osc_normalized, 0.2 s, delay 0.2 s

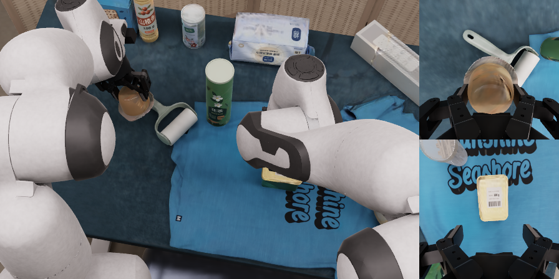R 404 -62 160, -2 3 -100, -100 2 2, 85. L 499 304 142, -2 -22 -98, 2 -98 22, 61. Camera -115 0 1237, 43 8 -90, 17 -98 0

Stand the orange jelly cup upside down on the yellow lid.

[-0.002, 0.065, 0.094, 0.021, -0.002, 0.001, -1.00, -0.059, -0.134, 0.031, -0.211, 0.001, 0.004, 0.51]
